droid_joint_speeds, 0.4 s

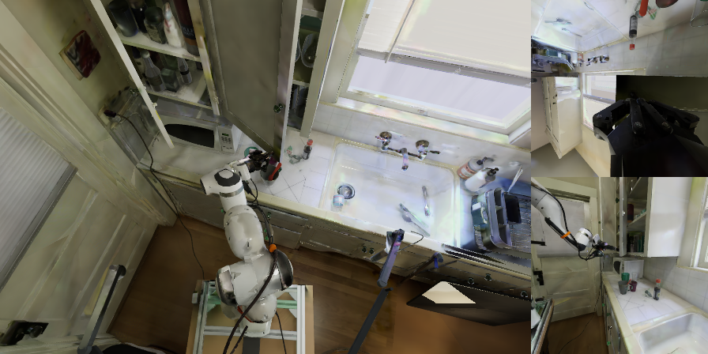R joints 26 -13 -11 -137 -93 113 120, 574 -66 394, 58 -78 -22, 80 60 -1, 0. Camera -95 -33 1493, 45 -1 -89, 0 -100 1

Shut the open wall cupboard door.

[-0.17, 0.47, -0.13, 0.52, -0.01, 0.23, -0.05, 1.00]
